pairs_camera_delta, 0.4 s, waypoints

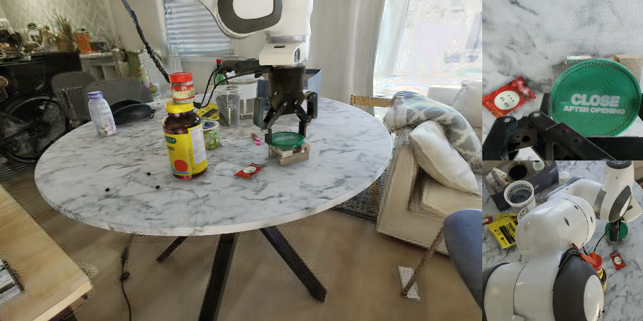R 103 -47 595, 5 91 42, 94 -19 30, 85. Camera 280, -6 -89 -45

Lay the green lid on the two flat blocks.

position x=+8 y=+4 z=+9 rotation rx=+1.5 ry=-1.4 rz=-1.2 grip=-40
